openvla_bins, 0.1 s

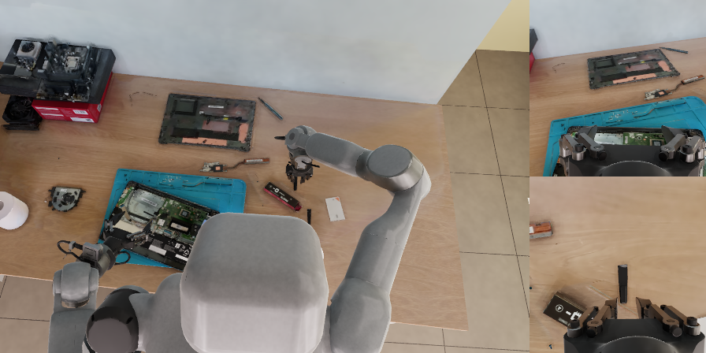R 118 20 1413, 0 39 92, 100 4 -2, 26. L -381 122 1167, 23 -49 84, 95 29 -8, 89. Camera 1344, 1 -40 -92

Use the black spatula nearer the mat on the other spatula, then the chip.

129 130 133 128 129 128 73 128 128 128 128 128 128 255
